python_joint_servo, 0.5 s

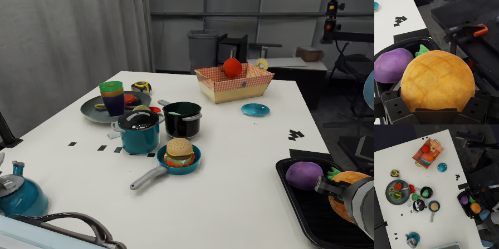R joints -165 -76 134 -114 -134 140, 289 40 83, -21 -78 -59, -95 31 -7, 70. Camera 507 404 403, 19 -85 -49, -98 -21 -1
arm.servo_j([-2.875, -1.325, 2.347, -1.989, -2.342, 2.439])
arm.gripper.move(0.070)

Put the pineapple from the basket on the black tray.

arm.servo_j([-2.874, -1.234, 2.362, -2.093, -2.341, 2.440])
arm.gripper.move(0.029)
